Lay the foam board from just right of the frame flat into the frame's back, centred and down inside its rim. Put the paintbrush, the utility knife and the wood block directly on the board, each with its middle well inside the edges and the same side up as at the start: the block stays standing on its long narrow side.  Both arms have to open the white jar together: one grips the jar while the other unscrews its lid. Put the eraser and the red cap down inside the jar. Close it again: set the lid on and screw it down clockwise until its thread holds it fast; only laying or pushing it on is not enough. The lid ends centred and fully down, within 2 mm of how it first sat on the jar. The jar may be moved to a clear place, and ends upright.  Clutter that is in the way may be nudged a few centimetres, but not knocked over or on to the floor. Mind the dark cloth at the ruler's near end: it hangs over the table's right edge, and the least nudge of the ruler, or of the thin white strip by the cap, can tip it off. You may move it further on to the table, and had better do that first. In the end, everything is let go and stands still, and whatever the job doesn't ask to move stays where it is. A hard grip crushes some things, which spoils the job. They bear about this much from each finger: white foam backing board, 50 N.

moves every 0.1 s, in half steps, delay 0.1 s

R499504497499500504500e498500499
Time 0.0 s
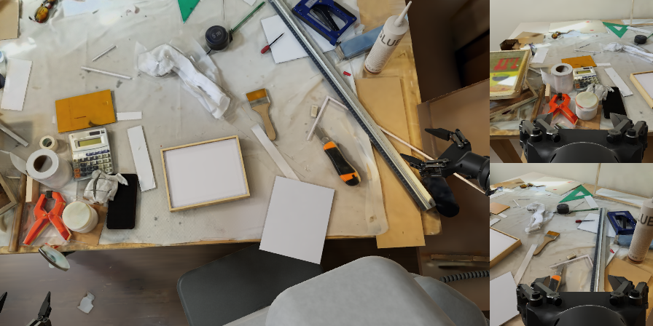C574 R594745331443559556572504569090e642708197 L385741248499557582600500501089e441711120

R494514487492502514500e498498495
R493526474482506529500e495496490
R495536464475508542500e493494486
R502540458471512553500e490492481
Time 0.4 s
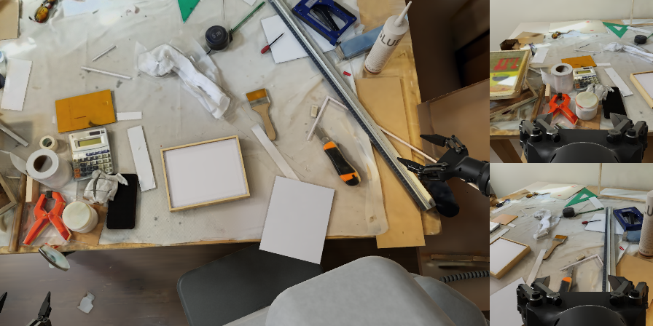C574 R591748328435554553571521567090e641708195 L385741248499557582600500501089e441711120

R509540456467518562500e487490478
R524540456467524569500e486490475
R541538456468532571500e483488472
R564542458468538571500e481486471
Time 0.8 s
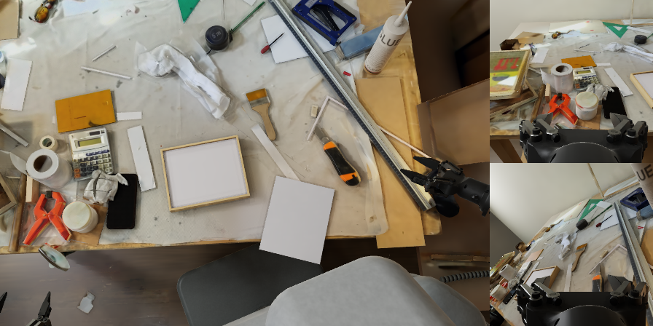C574 R593753319421530553558565549090e639706192 L385741248499557582600500501089e441711120

R584548456471544568500e481486471
R604558453473548563500e481486473
R616566445476550555500e482486474
R621570438479552548500e484486476
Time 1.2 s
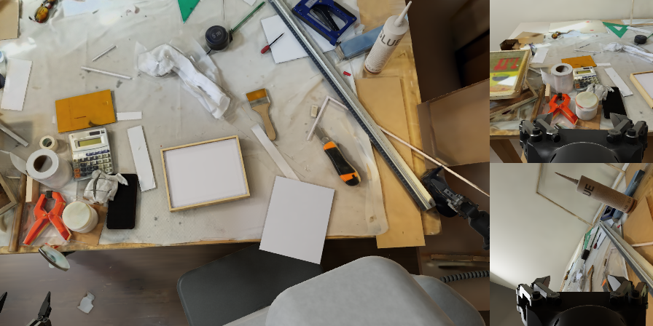C574 R610761311433504574528594521090e636704186 L385741248499557582600500501089e441711120

R617572428480550539500e483486478
R607570424482544529500e484488481
R591560428487538523500e487490484
R568546441490528515500e492494488
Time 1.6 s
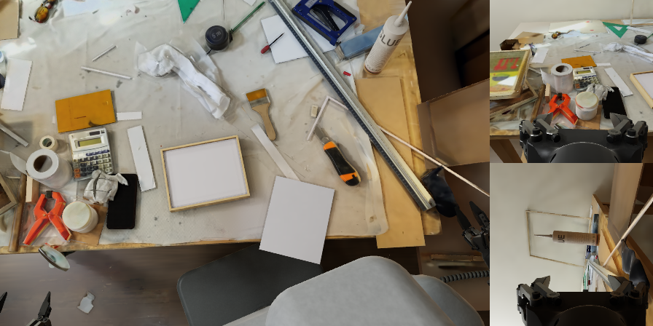C574 R633773299461498592505600504090e633702182 L385741248499557582600500501089e441711120

R540530460493516508500e494494493
R516512481497506503500e497496497
R505504493
hold
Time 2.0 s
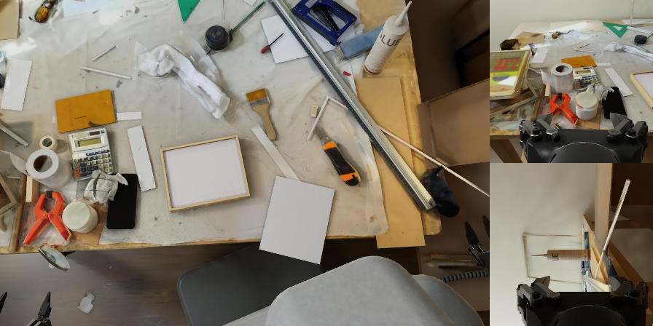C574 R640778292470500596500600500090e632701181 L385741248499557582600500501089e441711120

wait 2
R500514500
R499524502
R496530505
R497528507
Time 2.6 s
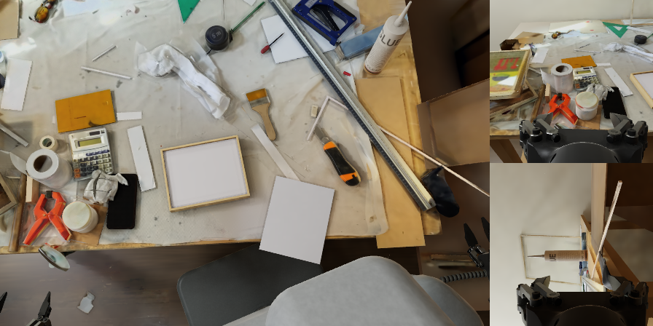C574 R641781292471500596500600499090e632703182 L385741248499557582600500501089e441711120

R497530507
R496530509e510522517
R496530509501500498460e512522520
R496528509500500500460
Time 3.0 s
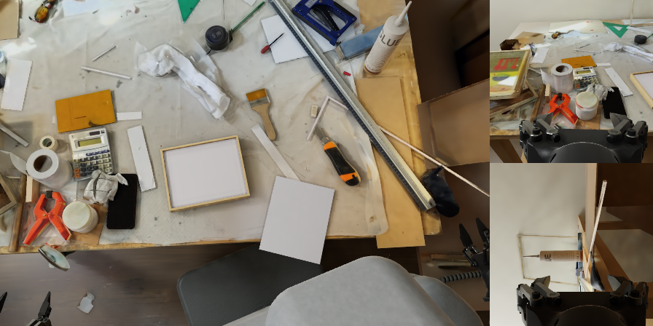C574 R641787293471500596500600500084e633708184 L385741248499557582600500501089e441711120

R497528507502500501460
R496524516502500501478
R492520525500500500490
R492514525
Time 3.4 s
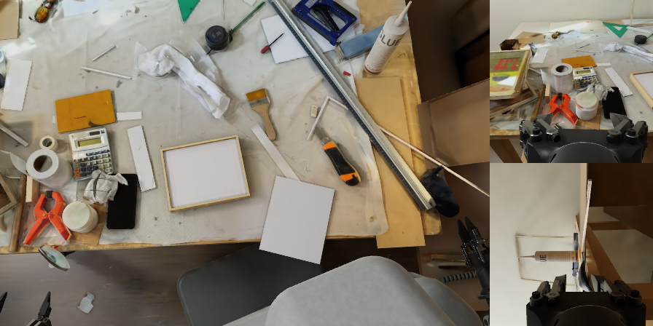C574 R640792294471500596500600499040e633712186 L385741248499557582600500501089e441711120

R492506527
R490502531
R490496526
R492494527
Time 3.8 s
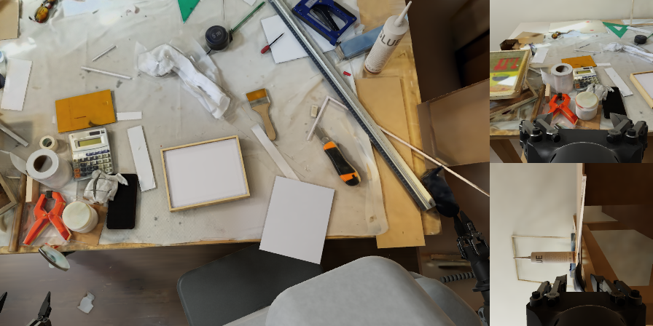C574 R639794299471501596500600499039e634715187 L385741248499557582600500501089e441711120

R493496529
R492496527
R493496517503498499469e510500513
R497496507503498499469e509498510
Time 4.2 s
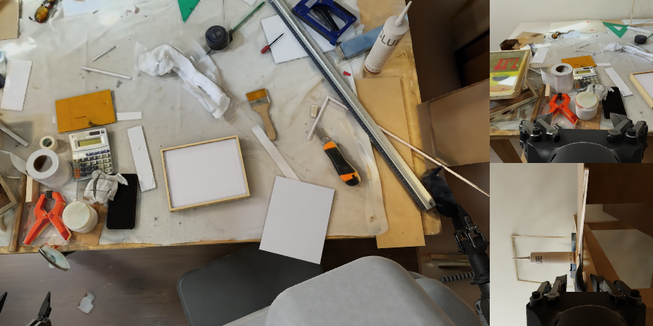C574 R637794303471500596500600499033e634715188 L385741248499557582600500501089e441711120

R499500504500500500480
hold
hold
hold
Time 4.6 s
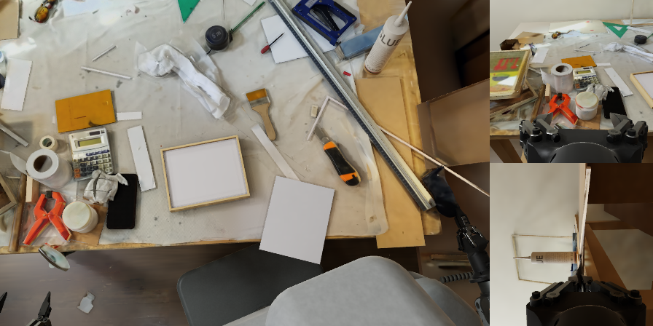C574 R637793303471500596500600500007e635714189 L385741248499557582600500501089e441711120

hold
R504454495500500500493
R511410489500500500493
R509434488
R503480493
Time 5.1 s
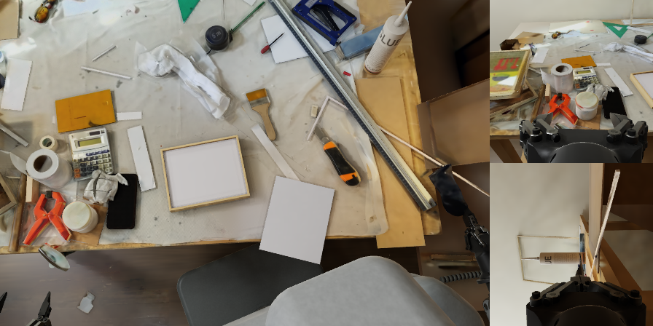C574 R638784302471500596500600500001e636707187 L385741248499557582600500501089e441711120

hold
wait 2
R489500496500498500499
R478500489498496499499
R474502485
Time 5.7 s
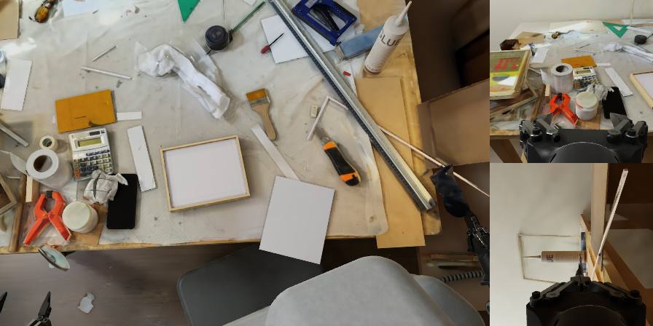C574 R637782301470500595500600500001e635705186 L385741248499557582600500501089e441711120

R474502485498496499499
R474504485e502488501
R475502486498496499499
R472504485497494501499
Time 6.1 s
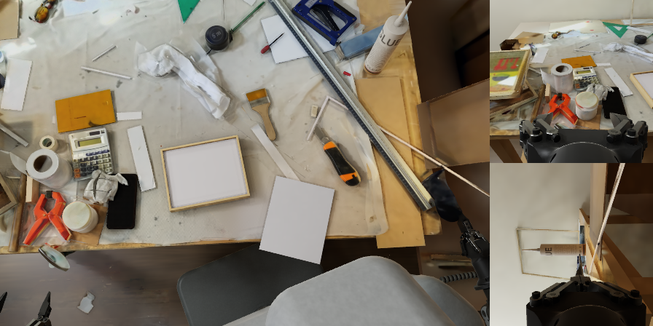C574 R632783299468501595501600499001e635703185 L385741248499557582600500501089e441711120

R473502487
R473502487498496499499
R472502485
R474504483498496499499
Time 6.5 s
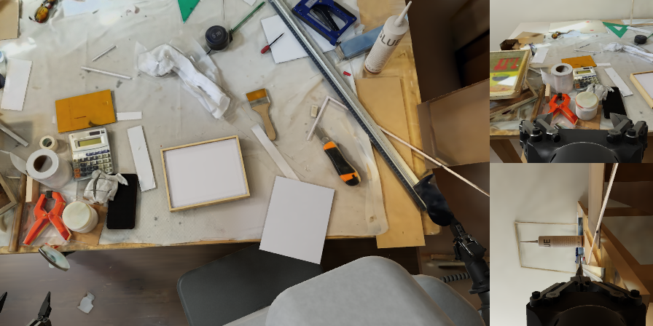C574 R627783296465502594501600498001e635701185 L385741248499557582600500501089e441711120

R474504483
R475502486498496499499
R474502485498496499499
R474504485498496499499
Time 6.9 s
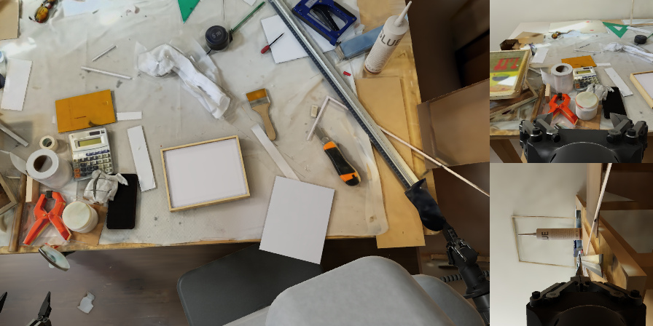C574 R622783293462504593501600497001e634699183 L385741248499557582600500501089e441711120

R474504485498496499499
R475508486494496498499
R475512486493496497499e488490487
R474510485493496495499e488490487
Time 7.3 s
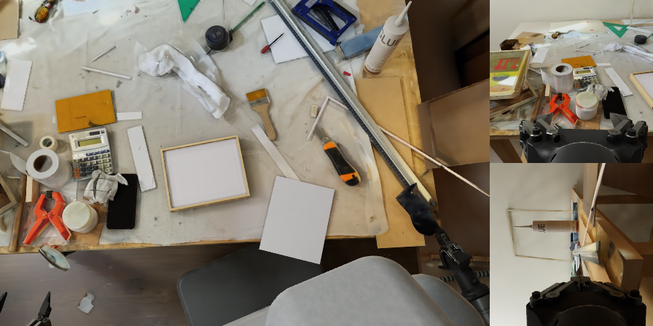C574 R616785290460507591503600494001e633697182 L385741248499557582600500501089e441711120

R481506488495498496499
R481512488491496496499
R479518487487496495499
R478518489488496493499
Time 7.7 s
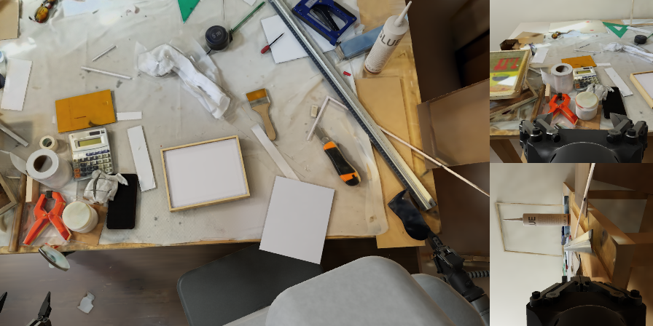C574 R612787288458514590506599488001e632695181 L385741248499557582600500501089e441711120

R478516489490496494499
R488512493483498493499
R495512496477500489499
R498508499475498486500
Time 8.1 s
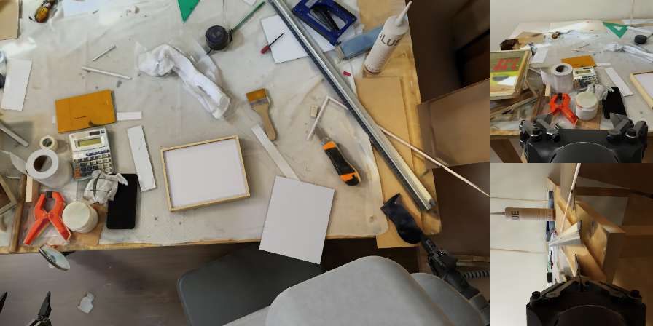C574 R609791286458526587511597477001e632688181 L385741248499557582600500501089e441711120

R497508497475498488500
R498512495475498488529
R500514494475498488529
R504502489488498493521
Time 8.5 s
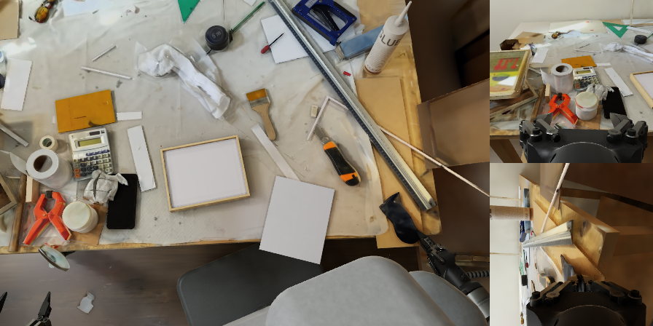C574 R609793286461545580519589459016e633677183 L385741248499557582600500501089e441711120

R507496481497498497505
R510502480
R511502477
R512502475
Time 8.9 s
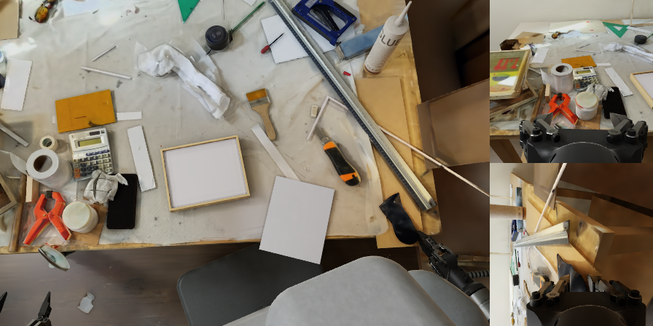C574 R610793283461548579522588457029e632672184 L385741248499557582600500501089e441711120

R513504477
R507458488500500500506
R502412494500500500506
R503436497
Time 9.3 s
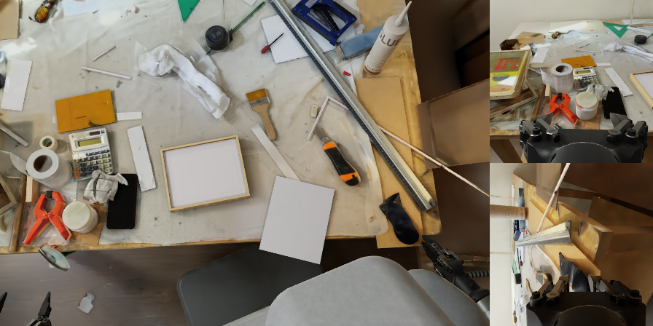C574 R612787280461548579521588457032e630668184 L385741248499557582600500501089e441711120

R504482495
hold
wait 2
R497504497e498506495
R489518485506502500500e495526481
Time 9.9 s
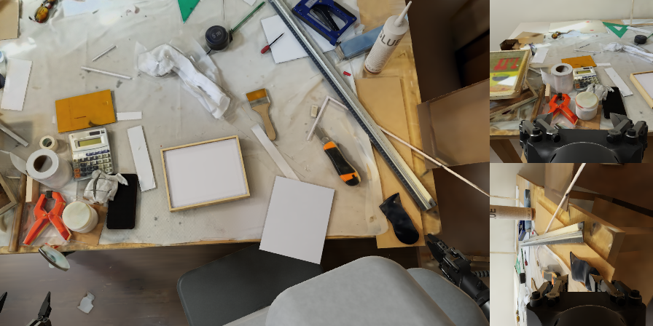C574 R612782280461549578522587457034e627662183 L385741248499557582600500501089e441711120

R471538469512504503500e491556464
R446558457516506504500e483582450
R409566453520504508500e474604445
R366564454525500514500e467622446
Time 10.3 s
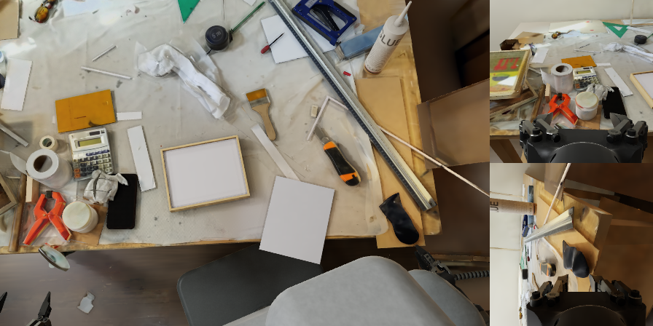C574 R604790272462541583521591465034e625674177 L385741248499557582600500501089e441711120

R329554460528496517500e460630454
R300536468528490522500e456630465
R290512475529488524500e454624475
R307492482527488524500e458608486
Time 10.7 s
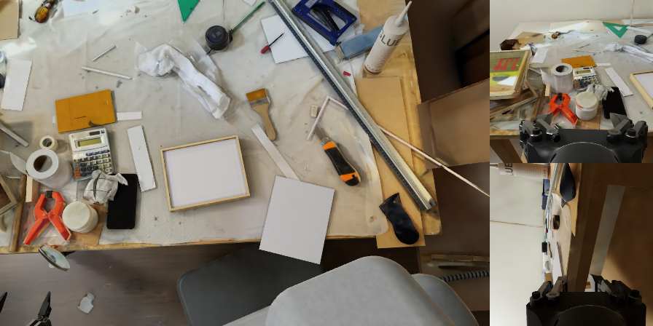C574 R568799263453519586512598484034e617697169 L385741248499557582600500501089e441711120

R344482486522490520500e465584495
R404484492515494512500e477552498
R460494497506498507500e489522500
R491500501
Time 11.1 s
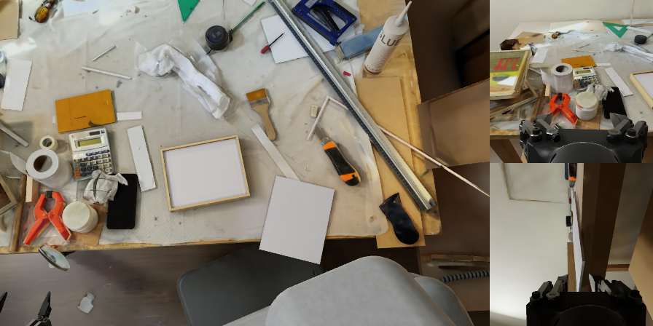C574 R542796260446502584501600498034e611712167 L385741248499557582600500501089e441711120

hold
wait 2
R494502510501496498500
R487502516501490498500
R484498524502492501500
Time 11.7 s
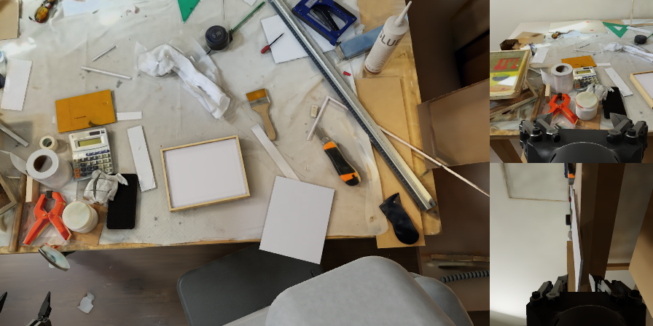C574 R540797261445502583501600498034e612713168 L385741248499557582600500501089e441711120

R485500528
R483500528e512518513
R485498522e512514513
R486498520
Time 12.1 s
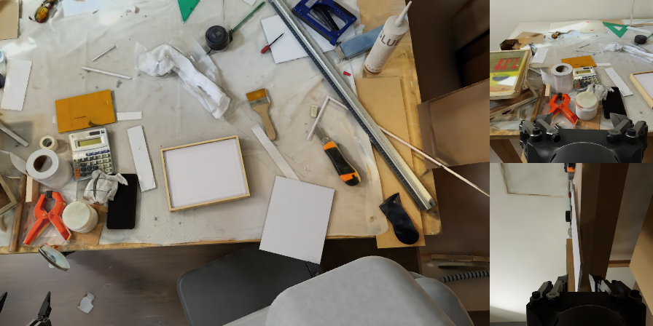C574 R537797266443502582501600498034e613717170 L385741248499557582600500501089e441711120

R484500524
R483500528
R485498522
R492496510500500500465
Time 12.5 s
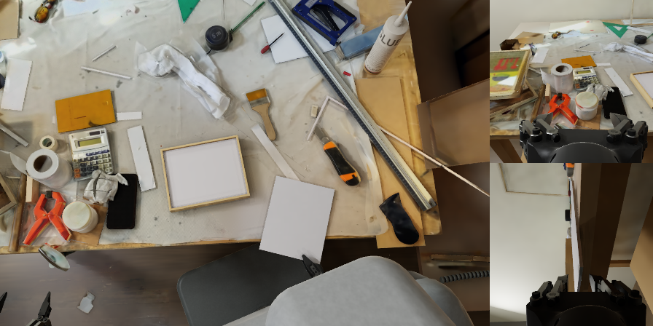C574 R535798270443502582501600499034e614719171 L385741248499557582600500501089e441711120

R497498503500500500465
R500498500500500500478
hold
hold
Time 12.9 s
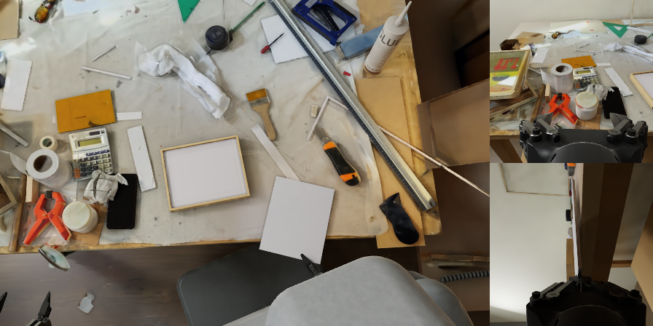C574 R534797271443502582501600499004e614720172 L385741248499557582600500501089e441711120

hold
R511500500500492500496
R523500501500486500496
R532502502501484498496
R525502501501486498496
R526502499500486500496
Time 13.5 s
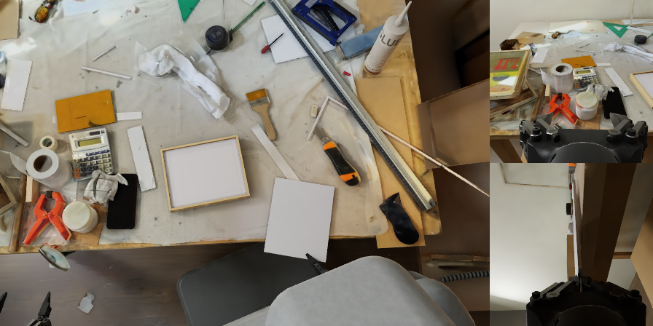C574 R538797272436501577501600499004e620719175 L385741248499557582600500501089e441711120

R528502500500484500496
R532504502499484497496
R528504500499486497496e518492514
R528504500501486498496e515494512
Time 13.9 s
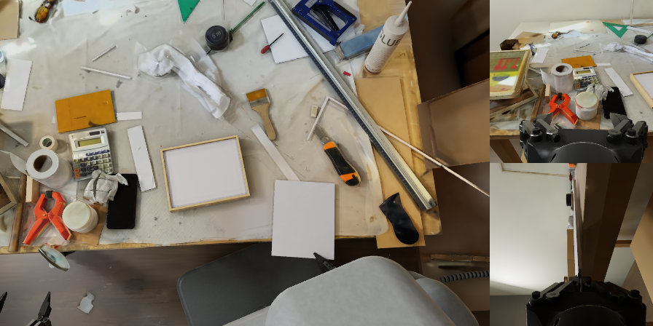C574 R542797272429501570501600499004e627718181 L385741248499557582600500501089e441711120

R530504501501486498496
R532504502501482498496
R528502500498486499496
R527504502498486499496e523496524
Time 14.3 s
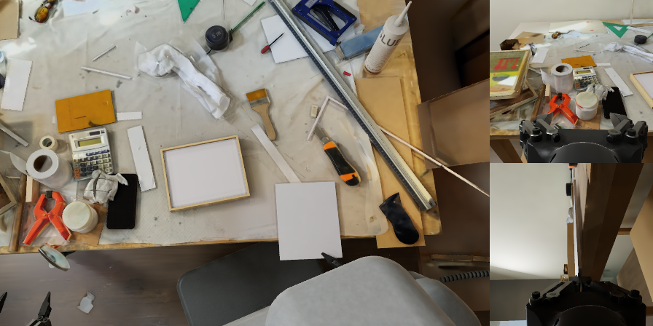C574 R548797272422501562501600499004e631717185 L385741248499557582600500501089e441711120

R529504498500484500496e523498528
R533504502501482498496
R526504504501486498496
R525504503501486498496
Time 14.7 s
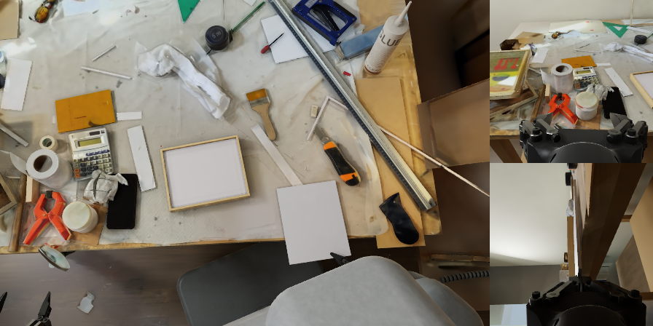C574 R553797272416501554501600499004e636716191 L385741248499557582600500501089e441711120

R527504502501484498496
R531504504501482498496
R525504503501484498496
R525504503501484498496
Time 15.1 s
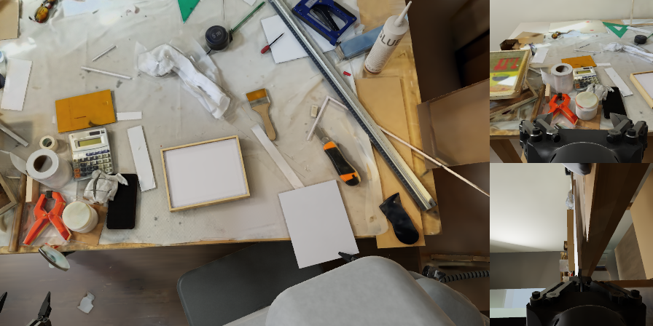C574 R558797272411501545501600499004e641715198 L385741248499557582600500501089e441711120

R527504502501482498496
R531504504501482498496
R526504504501486498496
R514504503501492498514e517492539
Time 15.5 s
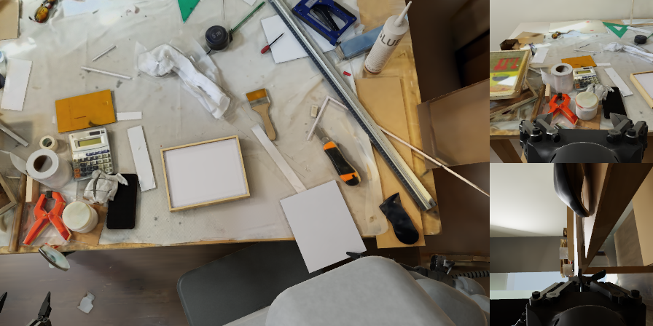C574 R564797272406501534501600500004e645714206 L385741248499557582600500501089e441711120

R504502501500496500514e511494526
R500502500498498499511
hold
hold
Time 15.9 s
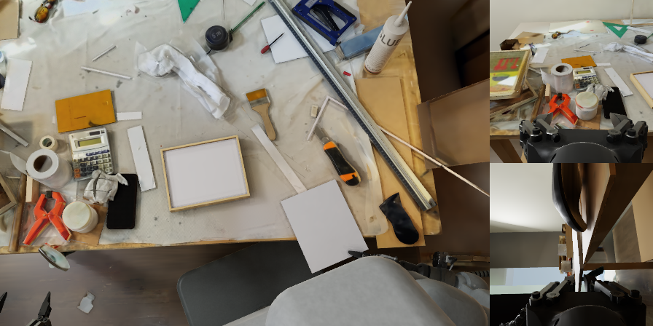C574 R565798272405502532502600499017e647714209 L385741248499557582600500501089e441711120

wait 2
R496498500500516500500
R490498498500530500500
R486500492499536502500
R487500495499538502500
